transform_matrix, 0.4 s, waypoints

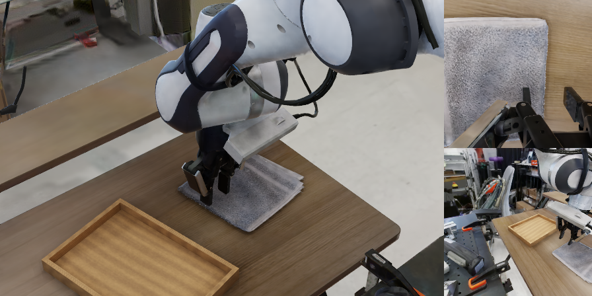R 661 -54 47, -2 7 -100, -21 98 7, 42. Camera -75 484 910, 61 -46 -64, -60 -80 0
matrix: -0.978 -0.207 -0.019 0.661 -0.208 0.976 0.070 -0.054 0.004 0.072 -0.997 0.047; gripper: 0.042

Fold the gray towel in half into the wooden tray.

matrix: -0.976 -0.218 -0.021 0.668 -0.219 0.973 0.068 -0.052 0.006 0.071 -0.997 0.015
